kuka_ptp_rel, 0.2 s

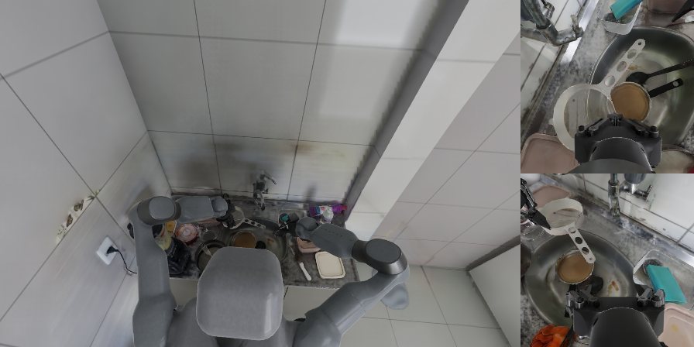R joints 59 40 -114 104 106 -24 2, 553 -160 274, 41 36 -84, 65 -76 0, 88. L joints -57 -72 120 -86 -94 24 16, 572 95 251, 26 -24 -94, -91 -37 -16, 3. Camera -97 -69 1400, 69 3 -72, 7 -100 3

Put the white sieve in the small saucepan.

R: PTP_REL {A1 -0.23, A2 0.31, A3 -0.37, A4 -2.06, A5 -0.88, A6 -0.04, A7 -2.07}
R: GRIP(89.4)
L: PTP_REL {A1 0.87, A2 -0.45, A3 -0.41, A4 -0.78, A5 -1.45, A6 0.34, A7 -2.40}
L: GRIP(0.0)
